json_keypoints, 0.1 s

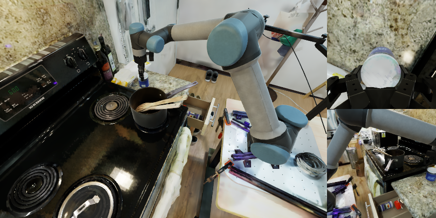R 753 -108 249, -1 0 -100, -44 90 1, 63. Camera 315 551 845, 26 -59 -76, -91 -41 0
{"arm": {"points": [754.5, -108.1, 369.1, 771.4, -144.9, 248.8, 735.3, -70.6, 249.4]}}

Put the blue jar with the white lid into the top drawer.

{"arm": {"points": [706.3, -119.8, 381.9, 716.0, -135.9, 261.5, 694.4, -99.3, 262.4]}}
